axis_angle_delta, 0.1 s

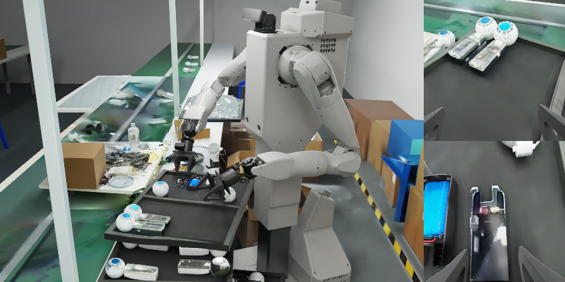R 433 -87 106, 35 58 -74, 82 -57 -6, 49. L 455 241 163, 93 -2 -36, -3 -100 -1, 89. Camera 936 1632 907, -33 -88 -34, -94 35 0

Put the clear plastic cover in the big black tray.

right position: 0.3 -0.8 1.8; rotation: -0.81 -0.10 0.58 1.5; gripper: 4.1
